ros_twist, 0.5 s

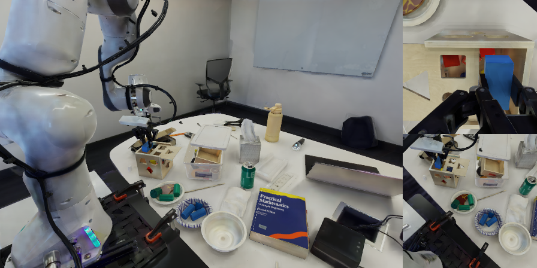R 390 345 169, -2 -1 -100, -49 87 0, 30. Camera -16 -470 649, 63 65 -44, 71 -70 -2

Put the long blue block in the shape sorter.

twist: {linear: {x: 0.004, y: -0.008, z: -0.019}, angular: {x: 0.00, y: 0.00, z: 0.00}}
gripper: {position: 0.000}
